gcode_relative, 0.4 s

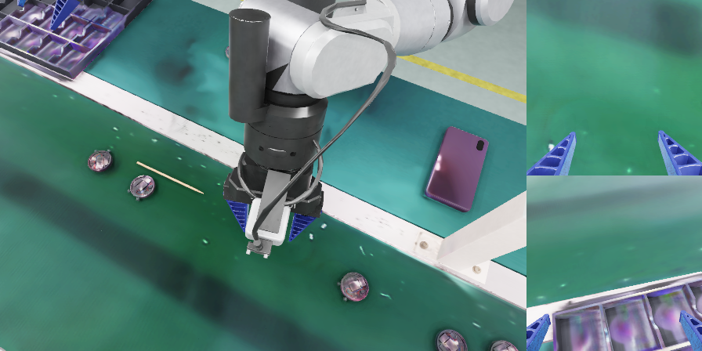R 439 -218 99, 81 13 -57, 15 -99 -1, 103. L 389 384 45, 34 25 -91, 59 -81 0, 69. Camera 500 492 535, -31 -33 -89, -74 67 1

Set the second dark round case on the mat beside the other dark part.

T2 G91 G1 X-17.5 Y38.8 Z-2.4 A0.2 B0.0 C9.5 S69.5
